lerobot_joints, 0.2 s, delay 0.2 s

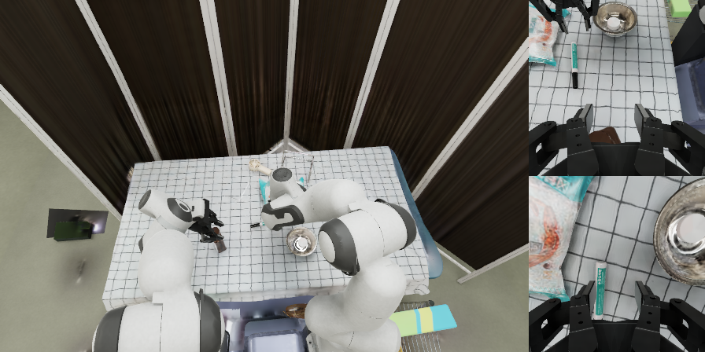R joints -20 13 38 -139 -15 149 60, 462 -86 89, 0 0 -100, -96 -27 0, 43. L joints 35 -27 -32 -158 -57 115 83, 355 155 206, 3 -58 -81, -100 -6 1, 45. Camera -112 -28 1234, 57 0 -82, -2 -100 -2
{"right_j1.pos": -20.4, "right_j2.pos": 12.8, "right_j3.pos": 38.4, "right_j4.pos": -139.2, "right_j5.pos": -15.2, "right_j6.pos": 148.6, "right_j7.pos": 59.7, "right_grip.pos": 51, "left_j1.pos": 35.3, "left_j2.pos": -27.5, "left_j3.pos": -31.9, "left_j4.pos": -158.1, "left_j5.pos": -57.2, "left_j6.pos": 115.4, "left_j7.pos": 83.4, "left_grip.pos": 53}

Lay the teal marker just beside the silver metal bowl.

{"right_j1.pos": -18.1, "right_j2.pos": 14.9, "right_j3.pos": 36.9, "right_j4.pos": -136.4, "right_j5.pos": -16.8, "right_j6.pos": 147.2, "right_j7.pos": 65.4, "right_grip.pos": 51, "left_j1.pos": 35.3, "left_j2.pos": -27.5, "left_j3.pos": -31.9, "left_j4.pos": -158.1, "left_j5.pos": -57.2, "left_j6.pos": 115.4, "left_j7.pos": 83.4, "left_grip.pos": 53}
